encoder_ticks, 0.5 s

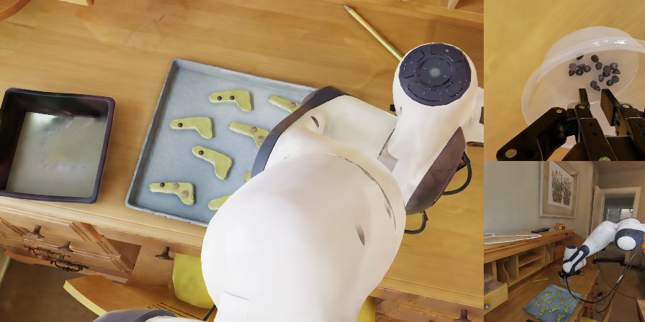R joints 5 52 -27 -94 19 159 28, 697 -278 21, 21 -29 -93, 81 59 -1, 16. Camera 323 -14 843, 36 3 -93, 8 -100 0
2105,2644,1738,975,2267,3854,2368,16

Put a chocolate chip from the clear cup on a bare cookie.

2105,2651,1742,977,2270,3864,2369,16
